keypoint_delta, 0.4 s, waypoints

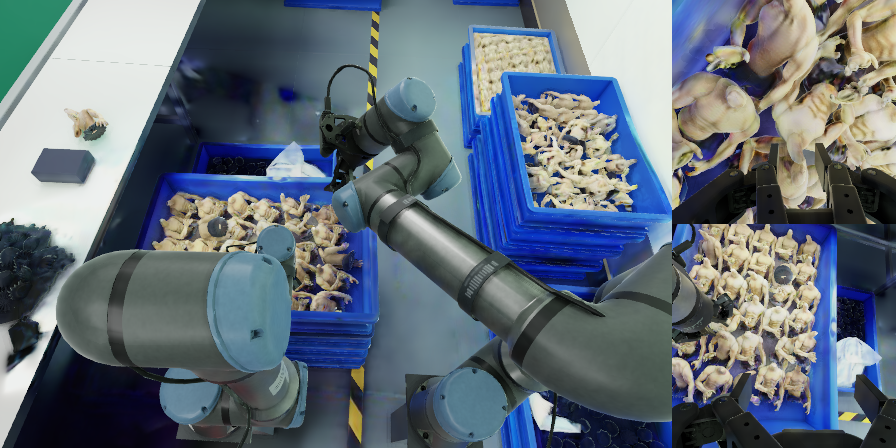R -19 730 554, -48 86 18, -4 -23 97, 87. L -143 1006 423, -9 98 20, -65 -21 73, 33. Camera 1600, 0 87 50, 100 0 0

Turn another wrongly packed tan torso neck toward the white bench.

R500500500500501496500499505 L499512503504501497498499503
